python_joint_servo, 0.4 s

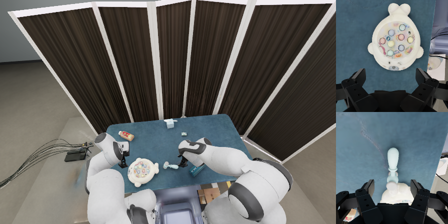R joints 25 -15 4 -163 65 151 21, 326 -27 139, 4 51 -86, -100 8 0, 62. L joints 22 -39 4 -162 -10 122 66, 301 357 240, 8 -17 -98, -98 -18 -5, 85. Camera -122 47 1149, 70 0 -72, -2 -100 -2
right.servo_j([0.432, -0.257, 0.067, -2.847, 1.134, 2.628, 0.360])
right.gripper.move(0.062)
left.servo_j([0.386, -0.689, 0.077, -2.829, -0.169, 2.132, 1.147])
left.gripper.move(0.085)

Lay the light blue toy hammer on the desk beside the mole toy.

right.servo_j([0.424, -0.270, 0.067, -2.851, 1.106, 2.615, 0.385])
